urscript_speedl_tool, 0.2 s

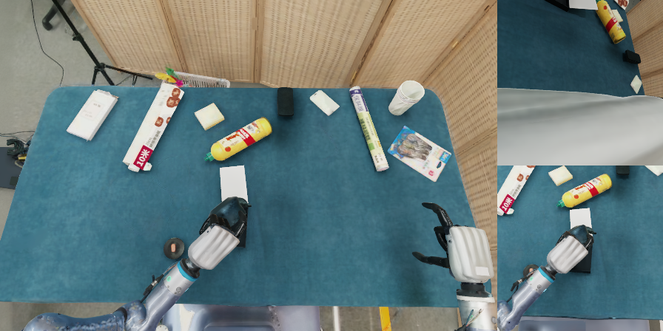R 389 656 106, -61 65 46, 8 -53 84, 104, tips -30 70 130, -37 163 128, -35 80 77, -48 80 63, -63 76 56. L -60 735 144, 22 73 64, 82 -50 28, 78, tips 17 83 123, 32 150 133, 34 76 83, 44 79 65, 61 78 58. Camera 861, 0 93 37, 100 0 0

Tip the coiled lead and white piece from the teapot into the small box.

speedl(in_tool([0.000, 0.000, 0.000, 0.00, 0.00, 0.00]), a=5) # right
rq_move(0) # right
set_thumb([0.000, 0.000, 0.000]) # right
set_index([0.000, 0.000, 0.000]) # right
set_middle([0.000, 0.000, 0.000]) # right
set_ring([0.000, 0.000, 0.000]) # right
set_little([0.000, 0.000, 0.000]) # right
speedl(in_tool([0.005, -0.006, 0.002, 0.01, 0.00, -0.03]), a=5) # left
rq_move(172) # left
set_thumb([0.000, 0.000, 0.000]) # left
set_index([0.000, 0.000, 0.000]) # left
set_middle([0.000, 0.000, 0.000]) # left
set_ring([0.000, 0.000, 0.000]) # left
set_little([0.000, 0.000, 0.000]) # left
